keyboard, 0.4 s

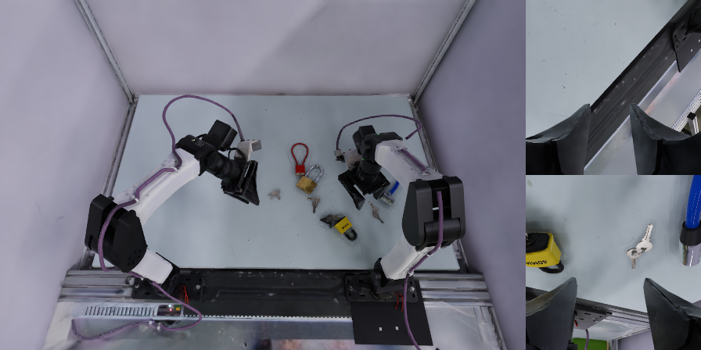R 316 892 435, 3 100 -2, 87 -2 49, 63. L -35 796 393, 65 76 -3, 67 -60 -43, 35. Camera 966, 0 86 51, 100 0 0

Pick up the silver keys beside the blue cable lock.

R> d17 f11 w17 k1 e1 x37
